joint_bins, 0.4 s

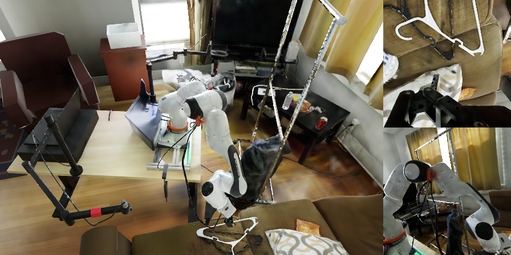R joints -55 45 -5 -110 74 149 -118, 346 -509 268, 48 3 -88, 11 99 10, 84. Camera 138 -1131 1560, -4 72 -70, 100 5 0

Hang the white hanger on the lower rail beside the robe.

114 153 127 143 156 132 91 255
